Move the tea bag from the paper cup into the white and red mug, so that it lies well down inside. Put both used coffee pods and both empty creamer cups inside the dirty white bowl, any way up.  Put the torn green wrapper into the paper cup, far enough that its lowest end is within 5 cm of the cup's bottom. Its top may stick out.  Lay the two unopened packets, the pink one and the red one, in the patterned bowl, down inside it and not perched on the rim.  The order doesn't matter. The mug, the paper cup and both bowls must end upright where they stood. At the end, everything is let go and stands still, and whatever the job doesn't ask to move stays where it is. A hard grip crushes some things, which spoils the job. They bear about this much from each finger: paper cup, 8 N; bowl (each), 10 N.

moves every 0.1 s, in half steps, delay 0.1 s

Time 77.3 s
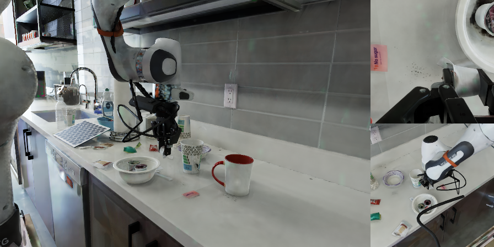C512 R482569448499600501436498577031e442433360

R448500545494496499490
R447512547494496499490
R447522551494496499490
R464524543494498499490
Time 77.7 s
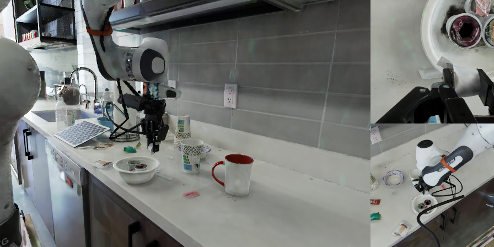C512 R473568453499600502436498577031e440433362

R481540534494498499490
R497548528494498499490
R504554526
R503552528
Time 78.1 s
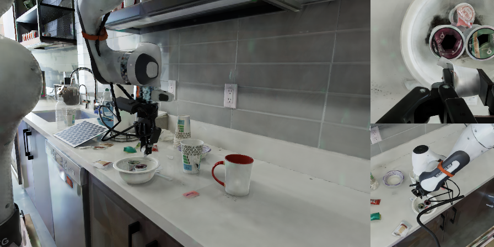C512 R468572455498600500436499576031e440435365

R503542528
R504536526
R506530525
R508530523
